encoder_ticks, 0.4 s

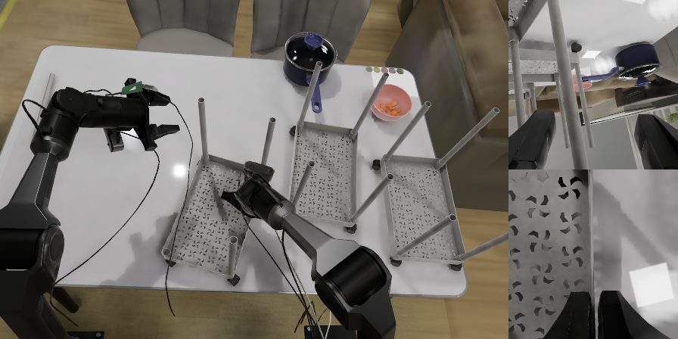R joints 37 115 -85 -15 51 64, 356 -51 61, 23 -5 -97, -23 -97 0, 2. L joints 1 116 -102 -53 63 -91, 482 158 252, 45 -68 -58, 89 39 23, 50. Camera -3 -2 919, 48 -4 -88, 5 -100 8
2472,3359,1077,1879,2627,2779,2,2059,3364,885,1448,2767,1010,50

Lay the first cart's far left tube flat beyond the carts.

2472,3370,1070,1879,2645,2775,0,2025,3369,891,1359,2766,880,51
